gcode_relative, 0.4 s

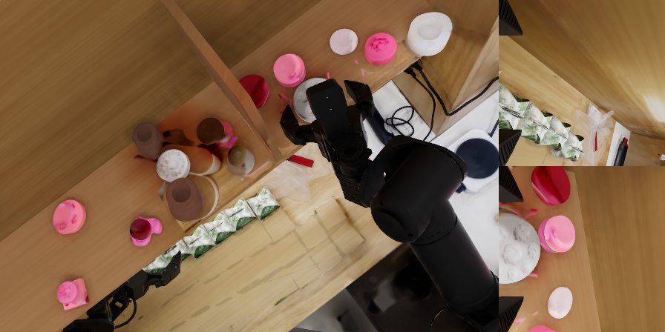R 669 -54 476, 69 41 -59, 50 -87 -2, 108. L 375 333 129, 78 -24 -57, -29 -96 0, 108. Camera 319 -164 1309, 22 24 -94, 16 -96 -21

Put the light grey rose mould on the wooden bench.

T1 G91 G1 X5.1 Y3.0 Z-8.8 A0.0 B0.0 C0.0 S107.5
